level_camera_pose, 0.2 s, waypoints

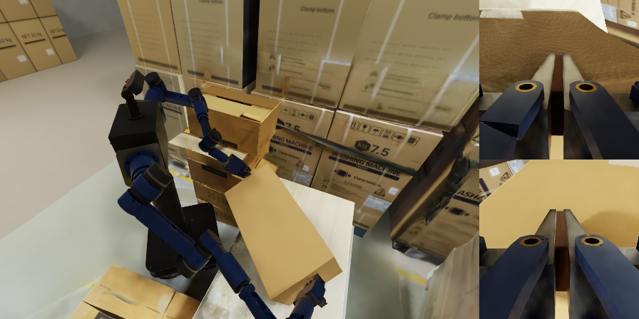R 290 864 316, 49 63 61, -63 73 -25, 0. L 73 867 844, 73 68 4, 63 -70 35, 0. Camera 1150, 0 66 75, 100 0 0
R573716329549563561437573475000 L518717461573568504563430535000

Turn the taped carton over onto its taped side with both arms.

R575717331547563562437573474000 L521718462573568504563430535000
